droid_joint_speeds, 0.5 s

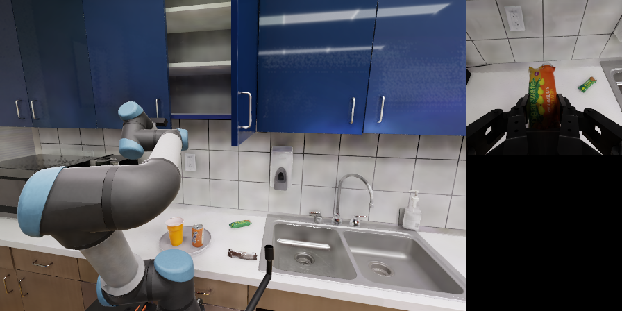R joints -159 -122 115 -128 -108 17, 352 195 480, 75 -5 -66, -7 -100 0, 33. Camera -582 -308 681, 96 20 -20, 21 -98 0

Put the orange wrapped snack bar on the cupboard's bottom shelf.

[-0.68, 0.05, -0.62, 0.50, 0.51, -0.46, 1.00]
